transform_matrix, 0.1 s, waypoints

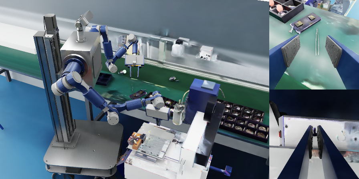R 510 -111 30, 8 25 -97, 97 -26 2, 8. L 297 316 136, 6 -76 -64, -100 -8 0, 50. Camera 496 -1560 1296, -9 82 -56, 99 10 0
right matrix: 0.244 0.966 0.084 0.510 0.935 -0.257 0.246 -0.111 0.259 0.018 -0.966 0.030; gripper: 0.008
left matrix: 0.053 -0.997 0.057 0.297 -0.641 -0.078 -0.763 0.316 0.765 0.004 -0.643 0.136; gripper: 0.050

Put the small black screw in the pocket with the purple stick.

right matrix: 0.245 0.966 0.082 0.504 0.934 -0.258 0.249 -0.111 0.261 0.015 -0.965 0.037; gripper: 0.003
left matrix: 0.054 -0.997 0.051 0.298 -0.642 -0.074 -0.763 0.315 0.765 0.009 -0.644 0.136
